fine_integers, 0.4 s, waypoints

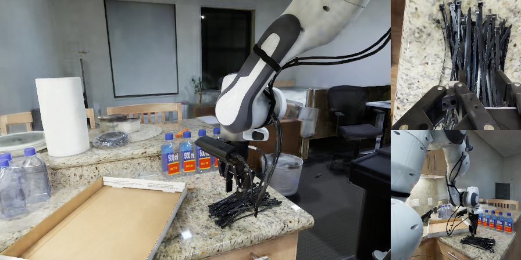R 552 43 62, 2 0 -100, 99 13 2, 42. Camera 11 435 422, 87 -43 -24, -45 -89 -2
55239,4296,6242,20602,23527,296,4171

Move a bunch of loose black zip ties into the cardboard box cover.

55042,4170,3430,20528,23585,359,4254
